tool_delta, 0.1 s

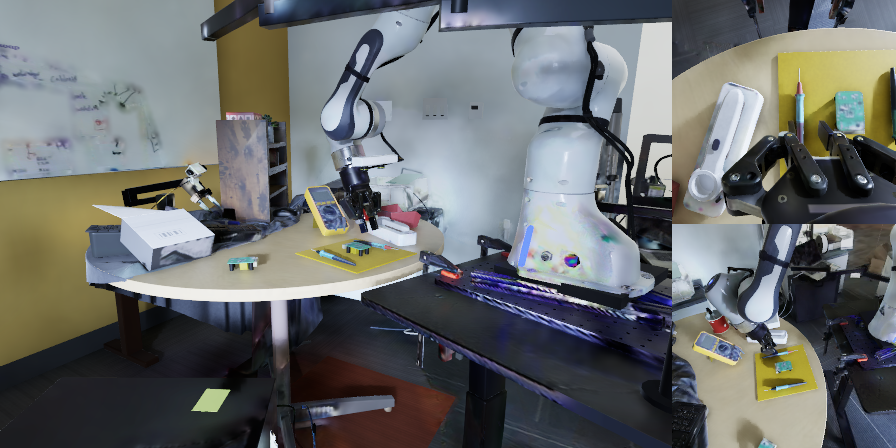R 87 248 1099, 27 93 -25, -74 4 -67, 36. Camera 304, 0 21 98, 100 1 0

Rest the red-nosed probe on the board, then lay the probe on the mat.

R500500506497504497499
